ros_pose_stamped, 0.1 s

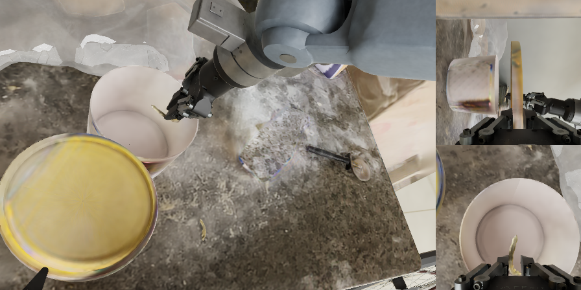R 498 -39 170, 17 15 -97, 93 -34 12, 15. L 263 163 181, 84 -54 1, 0 0 100, 14. Camera 162 200 708, 41 -46 -79, -21 -89 41
right_pose: {position: {x: 0.4977, y: -0.0391, z: 0.1700}, orientation: {x: -0.810, y: -0.575, z: -0.115, w: 0.010}}
right_gripper: {position: 0.0151}
left_pose: {position: {x: 0.2627, y: 0.1628, z: 0.1811}, orientation: {x: 0.618, y: 0.339, z: 0.341, w: 0.622}}
left_gripper: {position: 0.0139}

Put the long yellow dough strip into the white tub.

right_pose: {position: {x: 0.5122, y: -0.0298, z: 0.1550}, orientation: {x: -0.807, y: -0.578, z: -0.123, w: 0.012}}
right_gripper: {position: 0.0000}
left_pose: {position: {x: 0.2626, y: 0.1627, z: 0.1809}, orientation: {x: 0.618, y: 0.340, z: 0.340, w: 0.622}}
left_gripper: {position: 0.0000}
